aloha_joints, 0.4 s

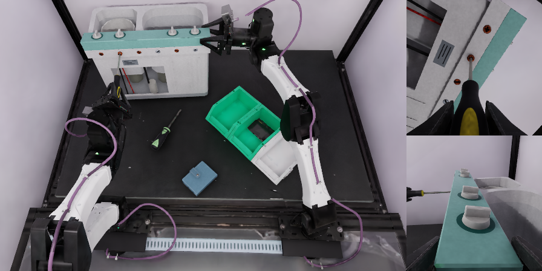R joints 20 146 137 14 -68 6, 540 51 311, 4 100 3, 100 -4 -1, 57. L joints -1 51 23 29 -7 -117, 339 314 275, 100 10 0, -4 46 89, 26. Camera -176 22 955, 47 3 -88, 4 -100 -1
[-0.021, 0.894, 0.393, 0.503, -0.130, -2.044, 0.31, 0.344, 2.556, 2.395, 0.249, -1.192, 0.097, 0.66]

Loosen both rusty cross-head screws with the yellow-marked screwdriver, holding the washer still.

[-0.065, 0.811, 0.367, 0.445, -0.187, -1.864, 0.18, 0.344, 2.556, 2.395, 0.249, -1.192, 0.097, 0.59]
